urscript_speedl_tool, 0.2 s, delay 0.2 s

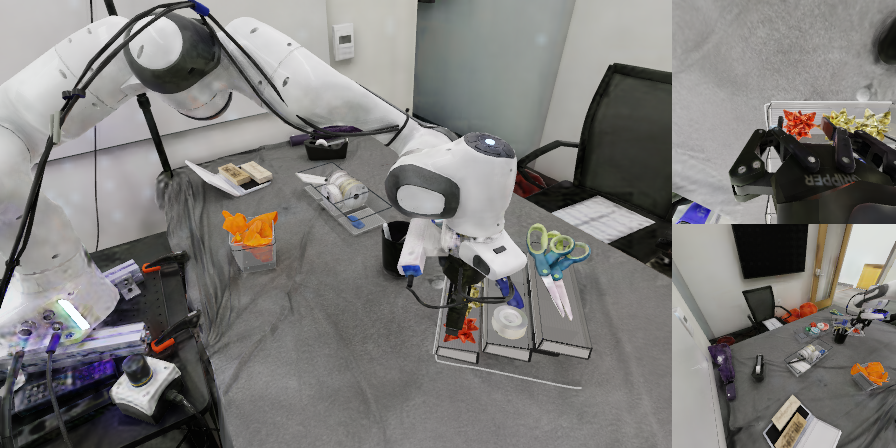R 182 570 498, -4 100 0, 34 1 94, 66. Camera 618, -4 57 82, 100 7 0

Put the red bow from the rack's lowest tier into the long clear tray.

speedl(in_tool([0.001, -0.001, 0.024, 0.00, 0.00, 0.00]), a=5)
rq_move(55)
